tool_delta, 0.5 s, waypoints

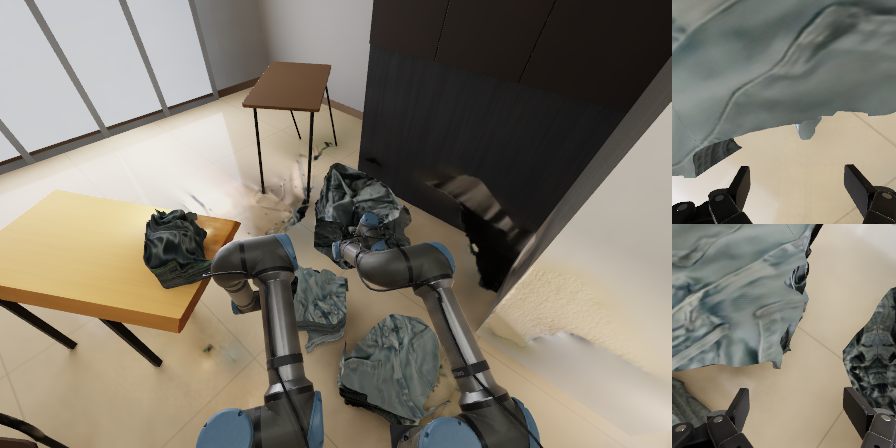R 108 1200 908, -24 97 2, 6 -1 100, 88. L -244 1301 765, -8 98 19, -5 19 -98, 88. Camera 1515, 2 72 70, 100 -3 0

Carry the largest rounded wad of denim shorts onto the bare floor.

R471475601505503487500 L504501507500505501500
